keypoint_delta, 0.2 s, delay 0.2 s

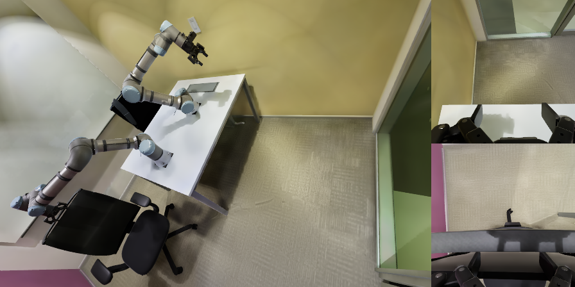R -1634 772 305, -10 99 -4, 41 8 91, 87. L -334 544 1138, 45 87 -20, -42 1 -91, 88. Camera 970, -35 74 57, 91 42 0

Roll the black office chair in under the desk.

R526498487505504500512499507 L500500500498500496502500504
